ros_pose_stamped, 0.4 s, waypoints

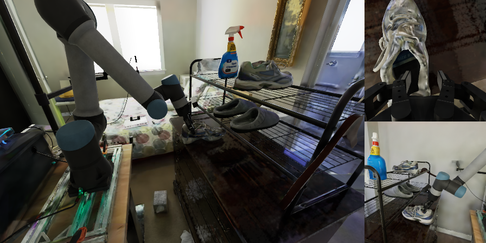R 485 112 87, 37 -8 -93, -21 -98 0, 45. Camera 265 -545 474, 22 87 -44, 97 -25 -3
pose: {position: {x: 0.4847, y: 0.1115, z: 0.0869}, orientation: {x: 0.976, y: -0.102, z: 0.190, w: 0.021}}
gripper: {position: 0.0446}

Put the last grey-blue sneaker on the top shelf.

pose: {position: {x: 0.4892, y: 0.1096, z: 0.0763}, orientation: {x: 0.976, y: -0.103, z: 0.190, w: 0.021}}
gripper: {position: 0.0447}
